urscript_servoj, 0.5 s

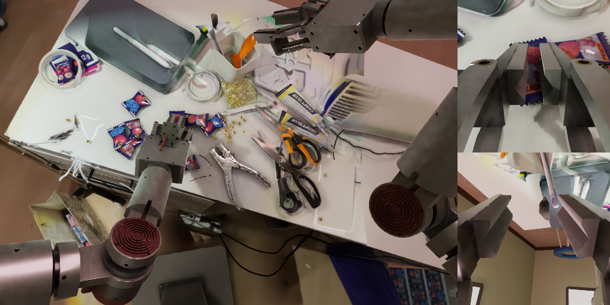R joints 152 -91 -62 -85 3 109 136, 584 -221 234, 55 36 -75, -64 76 -11, 39. L joints 20 106 23 -55 -29 61 -103, 503 -42 26, 70 -21 -68, -29 -96 0, 10. Camera 265 -27 640, 23 -19 -95, -15 -97 16
servoj([2.6599, -1.5912, -1.0885, -1.4756, 0.0472, 1.8984, 2.3725]) # right
rq_move(135) # right
servoj([0.3447, 1.8431, 0.3957, -0.9632, -0.4979, 1.0569, -1.8048]) # left
rq_move(226) # left

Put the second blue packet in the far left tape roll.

servoj([2.6541, -1.5943, -1.0887, -1.4764, 0.0497, 1.8960, 2.3716]) # right
rq_move(131) # right
servoj([0.3508, 1.8305, 0.3878, -1.0188, -0.4800, 1.0991, -1.8281]) # left
rq_move(230) # left
